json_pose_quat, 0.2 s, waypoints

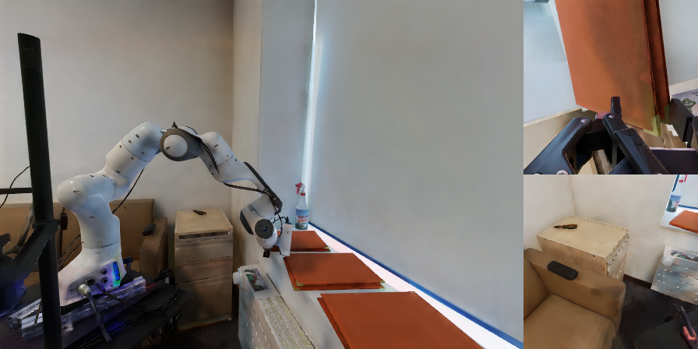R 569 -376 76, 76 32 -57, -56 -13 -82, 46. Camera -348 -858 546, 86 50 -11, 51 -86 3
{"arm": {"position": [0.569, -0.376, 0.076], "rotation": [0.400, -0.714, 0.525, -0.235], "gripper": 0.046}}

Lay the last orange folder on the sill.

{"arm": {"position": [0.528, -0.364, 0.086], "rotation": [0.398, -0.719, 0.519, -0.236]}}
